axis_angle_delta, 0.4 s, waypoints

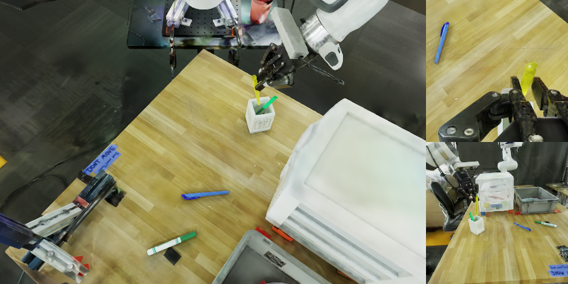R 528 161 229, 14 -63 -77, -98 -22 0, 16. Camera 1053 33 906, -46 1 -89, 0 100 1

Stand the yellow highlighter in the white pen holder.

position: 0.1 0.8 -3.7; rotation: 0.26 -0.64 0.72 0.1; gripper: 0.0
